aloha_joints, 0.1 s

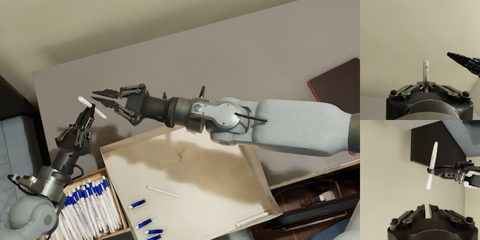R joints -6 38 -64 101 -122 -17 -3, 516 56 288, 54 83 -12, -84 54 -5, 11. L joints 24 -35 54 -94 -85 -30 8, 519 79 213, 76 -65 -4, -55 -67 50, 9. Camera 152 -24 1248, 25 -8 -96, -32 -95 0
[0.427, -0.604, 0.939, -1.632, -1.476, -0.527, 0.146, 0.10, -0.097, 0.665, -1.120, 1.768, -2.125, -0.290, -0.061, 0.13]

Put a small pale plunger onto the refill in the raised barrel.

[0.427, -0.604, 0.939, -1.632, -1.476, -0.527, 0.146, 0.00, -0.012, 0.594, -1.136, 1.834, -2.176, -0.146, -0.021, 0.13]
